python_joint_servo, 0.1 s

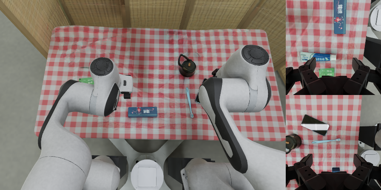R joints 1 -41 0 -153 -1 113 46, 332 -245 316, 1 -1 -100, -100 -1 -1, 85. L joints -5 -35 -9 -161 -5 127 34, 326 175 233, 1 1 -100, -100 -3 -1, 76. Camera 69 42 1092, 30 1 -95, 3 -100 0
right.servo_j([0.014, -0.715, 0.005, -2.674, -0.010, 1.968, 0.802])
right.gripper.move(0.085)
left.servo_j([-0.088, -0.610, -0.149, -2.816, -0.092, 2.214, 0.600])
left.gripper.move(0.076)

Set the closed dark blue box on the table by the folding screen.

left.servo_j([-0.132, -0.532, -0.208, -2.856, -0.140, 2.326, 0.529])
